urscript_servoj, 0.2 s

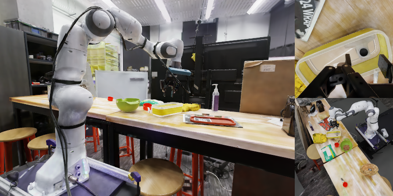R joints -13 7 -17 -103 11 105 -75, 520 -260 137, 1 15 -99, -65 75 10, 50. Camera -387 -553 239, 89 44 -13, 44 -90 1
servoj([-0.2327, 0.1161, -0.3051, -1.7908, 0.1867, 1.8355, -1.3108])
rq_move(111)

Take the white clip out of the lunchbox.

servoj([-0.1596, 0.0504, -0.2442, -1.9208, 0.0319, 1.9655, -1.4349])
